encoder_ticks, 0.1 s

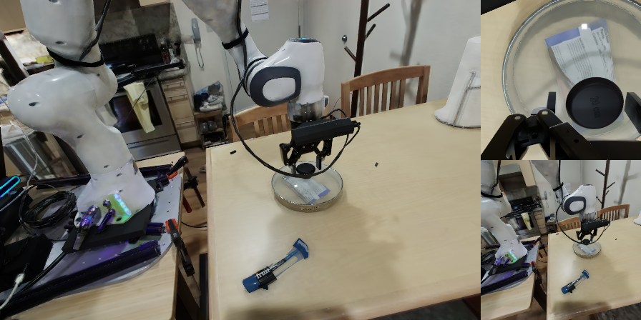R joints -15 24 8 -132 -7 156 -90, 525 -59 73, 1 0 -100, -100 0 -1, 71. Camera 304 -588 494, 6 84 -54, 97 -17 -16
1881,2315,2135,551,1966,3819,1028,71

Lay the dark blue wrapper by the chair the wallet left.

1877,2296,2141,546,1972,3797,1024,75
